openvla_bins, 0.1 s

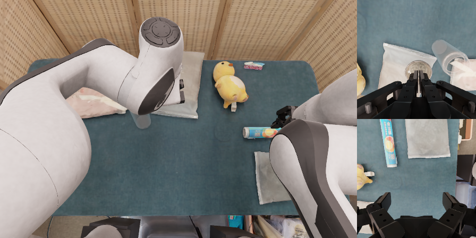R 265 65 569, -3 34 94, -6 94 -35, 85. L -50 -81 684, -6 22 97, -98 15 -10, 2. Camera 866, 3 -37 -93

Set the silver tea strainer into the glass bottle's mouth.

128 128 128 128 128 128 255 118 129 128 128 128 128 0
